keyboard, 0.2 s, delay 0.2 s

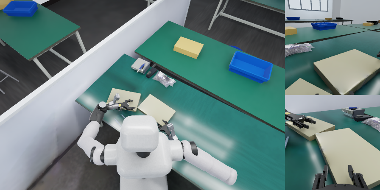R 156 1186 464, -47 26 84, 87 0 49, 46. L -83 1185 636, 93 26 25, 28 -6 -96, 69. Camera 1256, 0 85 53, 100 0 0

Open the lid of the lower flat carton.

R> d7 f3 s5 i1 e1 x1 L> d9 f2 s3 i1 e1
